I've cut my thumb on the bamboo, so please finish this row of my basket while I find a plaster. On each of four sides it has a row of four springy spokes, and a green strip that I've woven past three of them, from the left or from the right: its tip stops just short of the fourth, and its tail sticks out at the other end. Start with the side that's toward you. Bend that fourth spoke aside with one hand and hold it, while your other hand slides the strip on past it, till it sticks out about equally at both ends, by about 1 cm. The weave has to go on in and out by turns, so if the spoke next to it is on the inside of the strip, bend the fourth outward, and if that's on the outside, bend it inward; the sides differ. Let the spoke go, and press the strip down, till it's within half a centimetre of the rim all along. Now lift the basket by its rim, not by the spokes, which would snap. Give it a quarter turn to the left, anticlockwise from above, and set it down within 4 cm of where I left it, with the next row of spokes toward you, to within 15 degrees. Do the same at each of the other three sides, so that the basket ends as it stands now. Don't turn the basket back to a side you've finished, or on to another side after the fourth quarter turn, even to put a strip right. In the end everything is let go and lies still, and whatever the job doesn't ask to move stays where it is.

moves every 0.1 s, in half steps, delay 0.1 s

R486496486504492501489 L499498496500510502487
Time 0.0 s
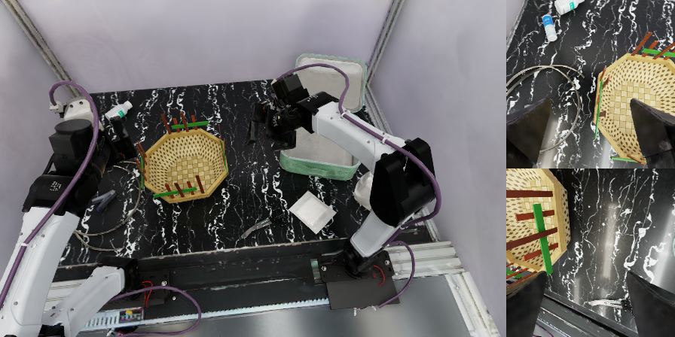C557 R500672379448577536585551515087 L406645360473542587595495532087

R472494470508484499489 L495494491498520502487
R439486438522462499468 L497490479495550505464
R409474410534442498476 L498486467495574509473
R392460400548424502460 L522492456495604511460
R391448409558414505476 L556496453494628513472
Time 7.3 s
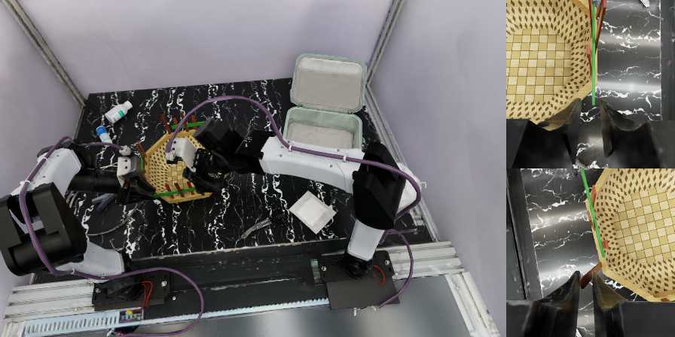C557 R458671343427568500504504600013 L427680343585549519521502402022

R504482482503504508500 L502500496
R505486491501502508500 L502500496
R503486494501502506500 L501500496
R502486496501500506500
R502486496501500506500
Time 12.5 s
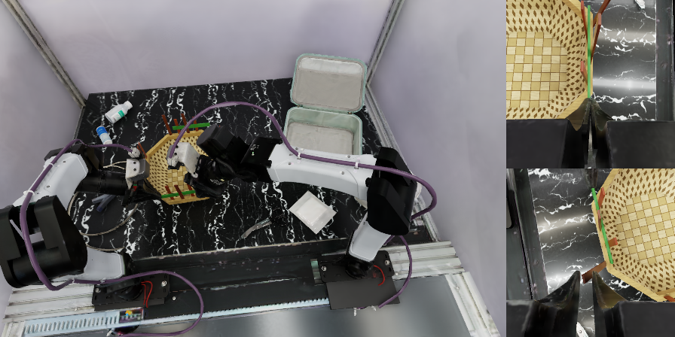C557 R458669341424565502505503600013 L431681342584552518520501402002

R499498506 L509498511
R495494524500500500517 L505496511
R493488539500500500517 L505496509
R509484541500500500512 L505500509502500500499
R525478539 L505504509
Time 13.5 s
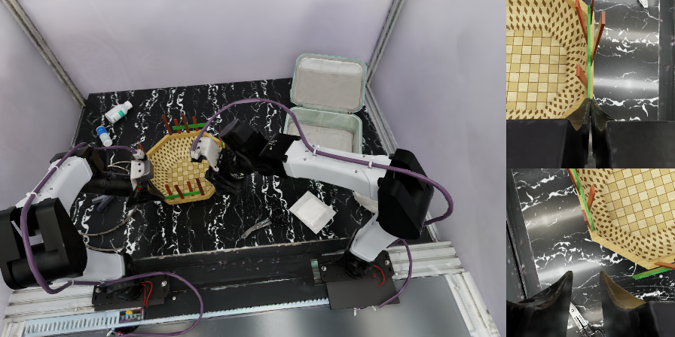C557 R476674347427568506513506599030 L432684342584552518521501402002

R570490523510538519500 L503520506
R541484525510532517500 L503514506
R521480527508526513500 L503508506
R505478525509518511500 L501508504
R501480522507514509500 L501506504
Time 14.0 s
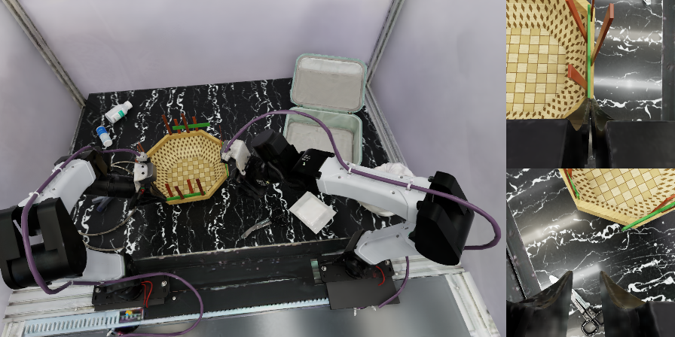C557 R485675347425563518527504596030 L433686342583552518521501402002

R502484518505510507500 L499506504
R502482516505508507500 L499506504
R502482514505508507500 L499506504
R502482514505508507500 L499506504
R500482512505506507500 L498506504
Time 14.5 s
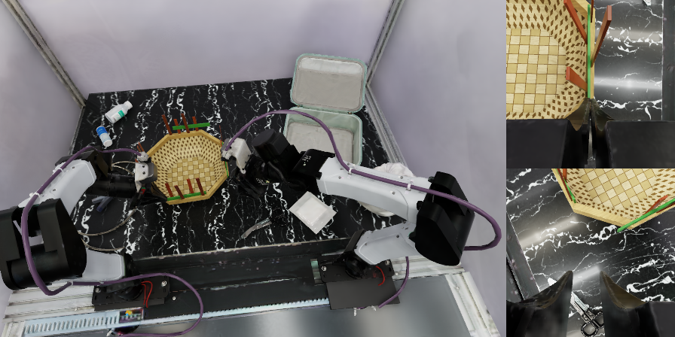C557 R485674348424562520529504596030 L434686342583552518521501402002

R501488510503504504500 L498506502
R499496506 L498506500
L496504499
L498504500
R500504498 L498504500
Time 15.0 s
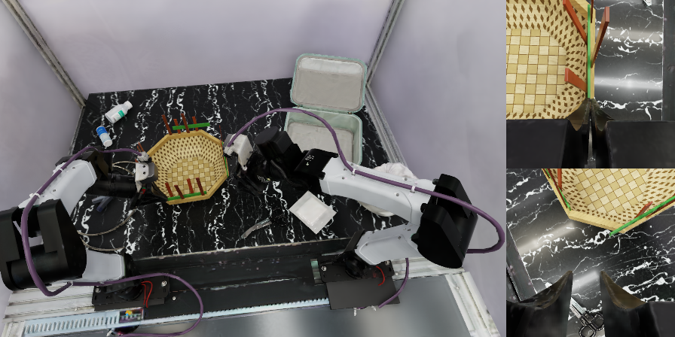C557 R485672350423560523531503595030 L434686342583552518521501402002

R500504498 L498504500
L498504500
L498504500
L498504500
R501496492498502500500 L498504500
R502490486498506500500 L498504500
R505474478485528506500 L498504500
R508458471474548511500
R511454475462574517500
R517456490451592520500
R510472517445608523500
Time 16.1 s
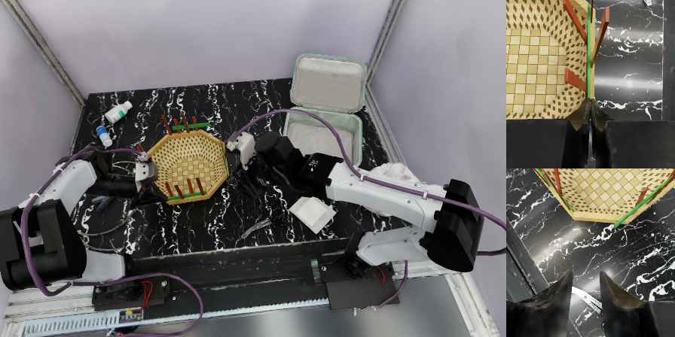C557 R487669345428560535554518582030 L434686342583552518521501402002

R503486537442614525500
R480520548442618525510
R459552553440618525510
R434572546442618525518
R418576540444620527511
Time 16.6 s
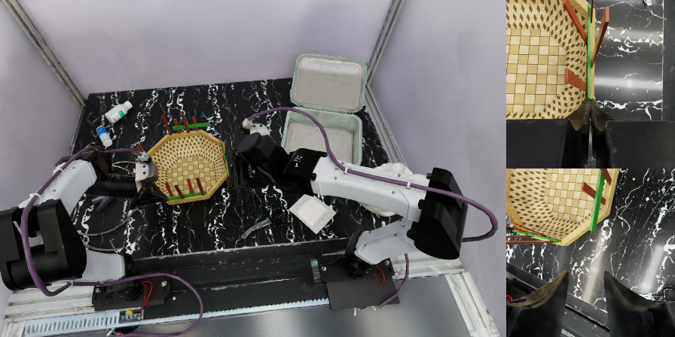C557 R483675351451569554587545521042 L434686342583552518521501402002

R420560530450614528508
R429548523456610527500
R460538515469584520500
R483536510480560512500
R499546506490536503500
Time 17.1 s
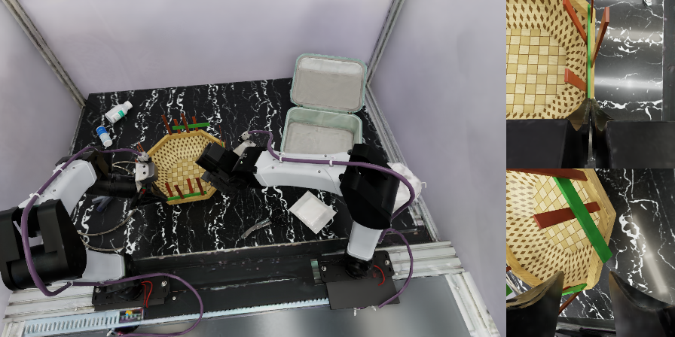C557 R468687355472578556574554460049 L434686342583552518521501402002

R499554506496520498500
R497554506499510496500
R498552504503506494500
R502536502503504494460
R502520502503502494460
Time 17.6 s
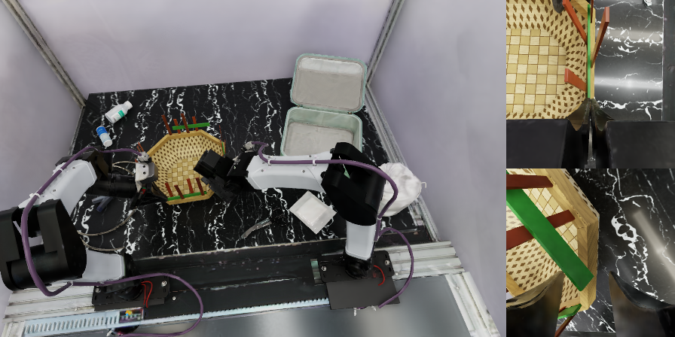C557 R467695355476580555569554452039 L434686342583552518521501402002

R504512501503502494469
R504508501503502494491
R504508501503502494491
R504508501503502494491
R504508501503502494490
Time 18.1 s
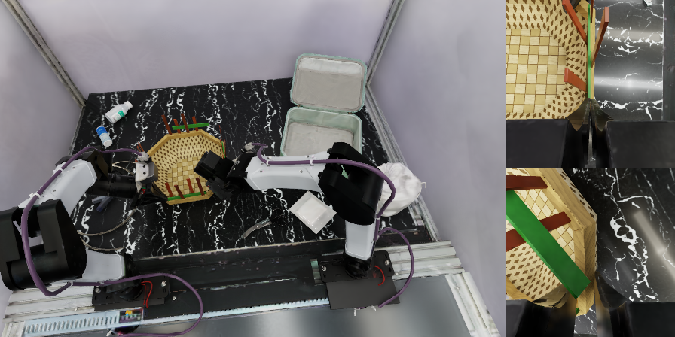C557 R467696355476580555569554452017 L434686342583552518521501402002

R504508501503502494490
R504508501
R504508501
R504508501
R504506501
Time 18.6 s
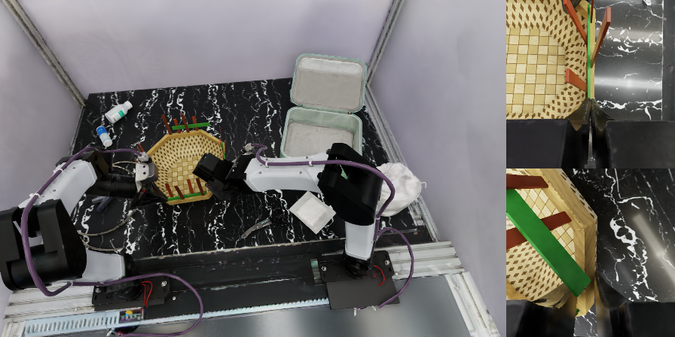C557 R467696355477579557570554453017 L434686342583552518521501402002

R504506501
R504506501
R504506501 L498500502
R502506500 L498492502
R504506501 L498484502500500498499
R504506501 L500474502
R502506500 L499466506502502496499
R504506501 L501464506
R502506500 L503464506
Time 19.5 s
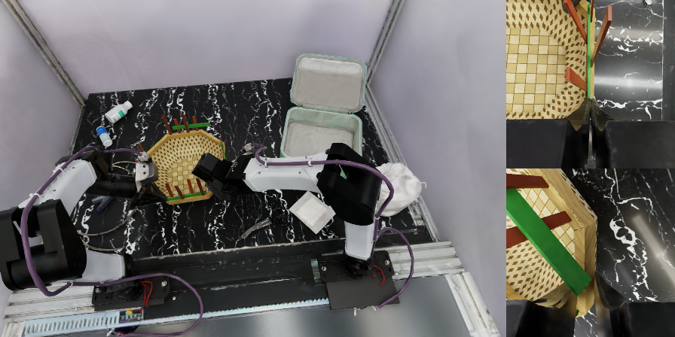C557 R467696356478579557570554452017 L433686342582554518520502402002

R504506499 L509466505501500494499
R504506499 L511468505501500492499
R502506498 L511468505501500492499
R504506499 L509468505501500492499
R502506498 L509468505501500492499
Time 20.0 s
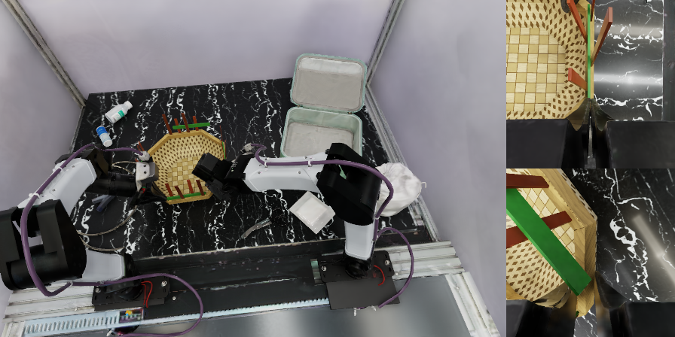C557 R467696356478579557570554452017 L433686342582555517519502402002

R504506499 L509468505501498492499
R504506499 L509468505501498492499
R504506499 L507470505501498492499
R502506498 L507474505501498492499
R504506499 L508480503503498492499
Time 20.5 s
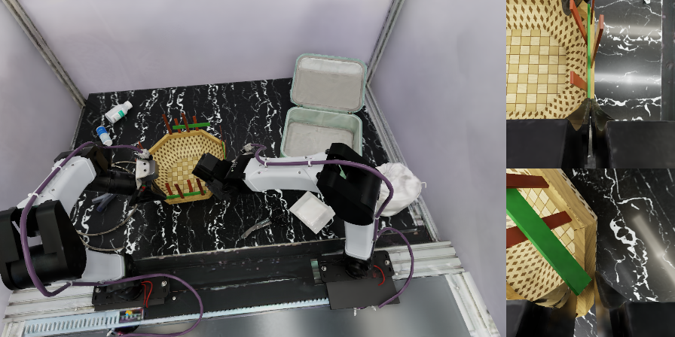C557 R467696356478579557570554452017 L433683343582555517519501402002

R502506498 L508486501503498492499
R502506498 L506490501503500492499
R502506498 L506494503503500494499
R502504498 L502498502
R502506498
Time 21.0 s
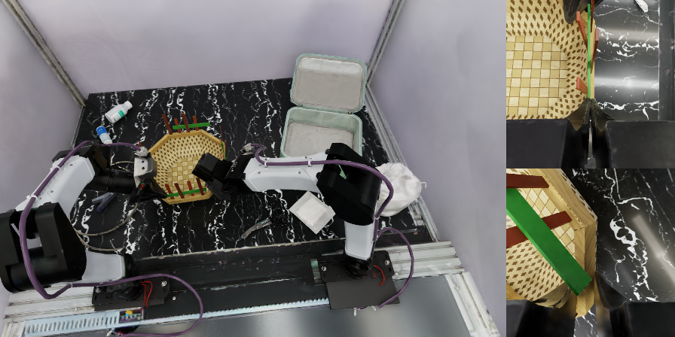C557 R467696356478579557570554452017 L435681343584552518520501402002

R502506496
R502506496
R502504498
R502506498
R502506498
R502506496
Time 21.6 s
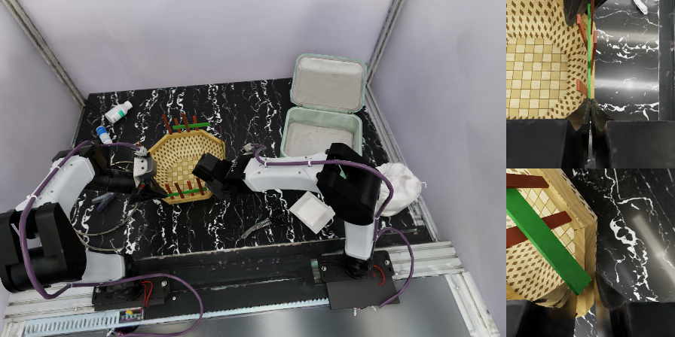C557 R467696356478579557570554452017 L435681343584551518520502402002

R502506496
R502506496
R502504498
R502506498
R502506498
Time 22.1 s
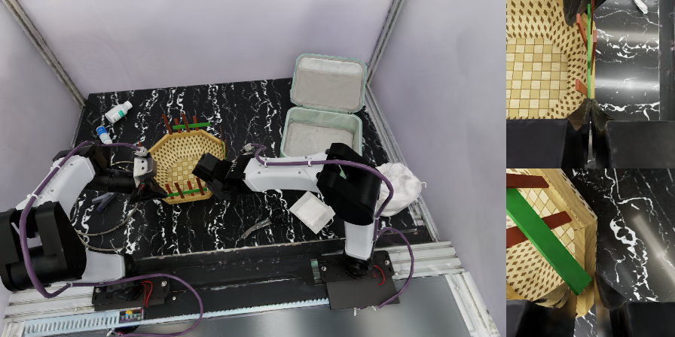C557 R467696356478579557570554452017 L435682343584551517519502402002

R502506496
R502506496
R502506496
R502506498 L498504500499500504499
R502506498 L498506500499500506499
R502506498 L498514500499500506499
R502506496 L496520499499500508499
R502506496 L496528499499500508499
R502506496 L496534498497500508499
R502506498 L497536496495500507499
R502506498 L497536494493498505499
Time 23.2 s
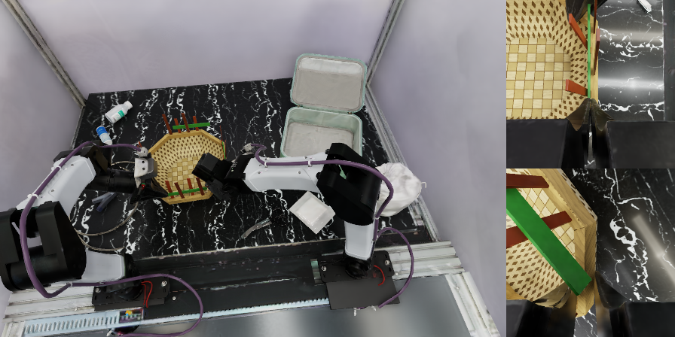C557 R467696356478579557570554452017 L435683344584552518519504402002

R502506498 L495530493495498505499
R502506496 L495526491495498505499
R502506496 L495522493495500505499
R502506496 L495520493495500505499
R502506498 L495520493495500505499
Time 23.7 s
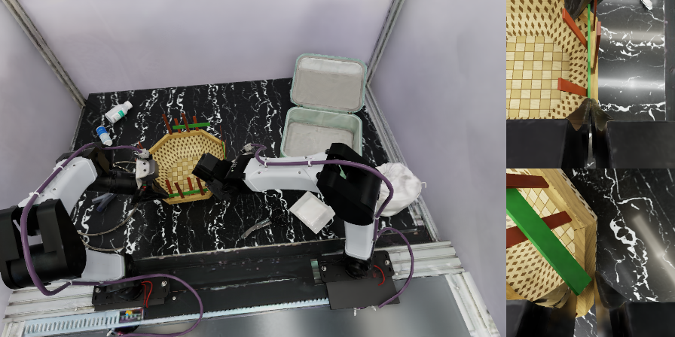C557 R467696356478579557570554452017 L435684344584552518519503402002

R502506498 L495518493495498505499
R502506496 L495516493497498506499
R502506496 L497514496497500506499
R502506496 L498506500
R502504498 L498504498
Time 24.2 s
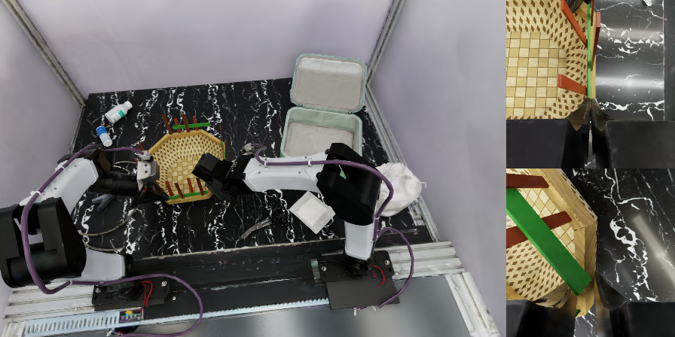C557 R467696356478579557570554452017 L434686343583553517519501402002

R502506496 L498504498
R502506496 L498504498
R502506496 L498504498
R502506498 L498504498
R502506498 L498504498
